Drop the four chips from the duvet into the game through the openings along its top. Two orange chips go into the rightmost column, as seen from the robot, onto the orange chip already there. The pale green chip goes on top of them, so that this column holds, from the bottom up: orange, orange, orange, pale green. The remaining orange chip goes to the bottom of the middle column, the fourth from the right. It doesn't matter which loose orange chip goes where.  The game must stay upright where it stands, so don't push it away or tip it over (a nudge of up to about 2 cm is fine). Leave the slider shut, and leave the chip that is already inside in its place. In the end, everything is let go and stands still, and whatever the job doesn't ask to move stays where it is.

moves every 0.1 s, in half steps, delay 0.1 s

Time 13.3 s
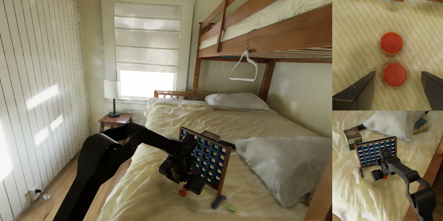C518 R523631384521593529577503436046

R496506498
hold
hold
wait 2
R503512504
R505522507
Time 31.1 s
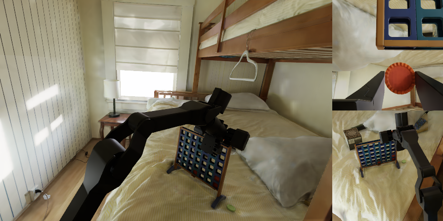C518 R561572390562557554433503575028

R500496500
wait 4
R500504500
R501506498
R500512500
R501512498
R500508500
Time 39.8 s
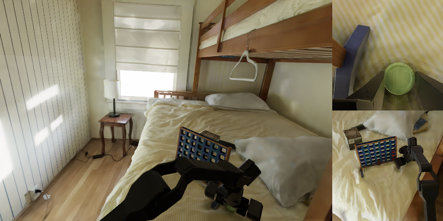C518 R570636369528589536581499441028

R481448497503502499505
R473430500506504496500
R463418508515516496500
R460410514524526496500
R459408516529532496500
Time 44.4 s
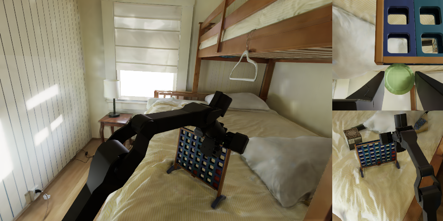C518 R561577390560561552433502574028

R498510499
R498506499
hold
hold
hold
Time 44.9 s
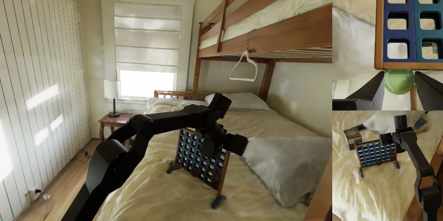C518 R561578390560561552433502574028

hold
R500498500499500502519
R501500498499500502519
R500500500500500500512
hold
R489490490
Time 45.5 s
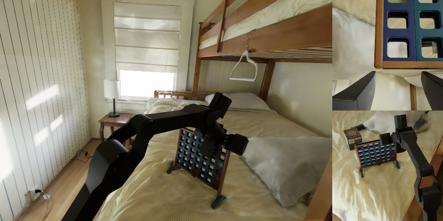C518 R561578390560561552433502574046

R478480481
R460466463500500500514
R447454454500500500514
R447452454500500500506
R452454457
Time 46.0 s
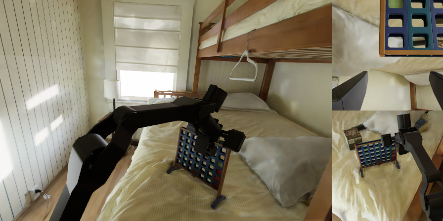C518 R551568381560561552434503575059

R475476474
R491492491
hold
hold
hold
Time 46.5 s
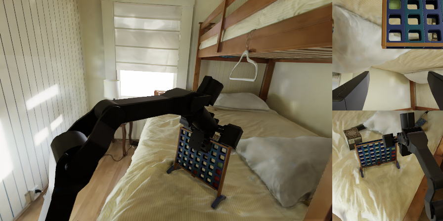C518 R548565378560561551434503575059

hold
hold
hold
hold
hold
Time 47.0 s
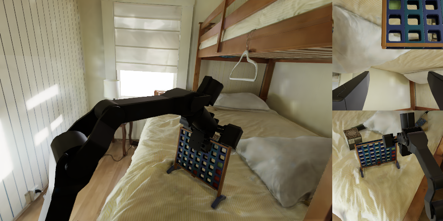C518 R548565378560561551434503575059

hold
hold
hold
hold
hold
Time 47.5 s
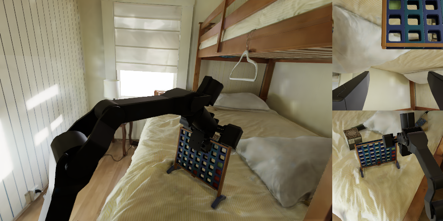C518 R548565378560561551434503575059

done
